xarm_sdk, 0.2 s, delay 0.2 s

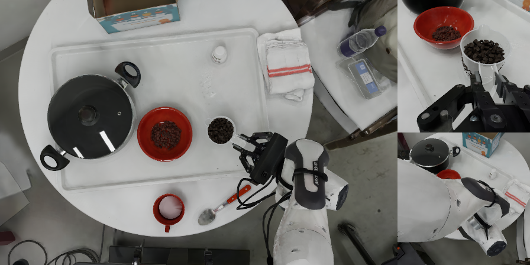R 548 -186 102, 40 70 -59, 88 -47 3, 24. Camera 456 -77 1485, 8 1 -100, 4 -100 0
arm.set_servo_cartesian([548.2, -185.6, 102.4, 176.7, -53.5, 64.5])
arm.set_gripper_position(236)

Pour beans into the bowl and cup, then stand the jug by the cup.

arm.set_servo_cartesian([534.8, -182.3, 127.4, 180.4, -54.1, 61.9])
arm.set_gripper_position(1)
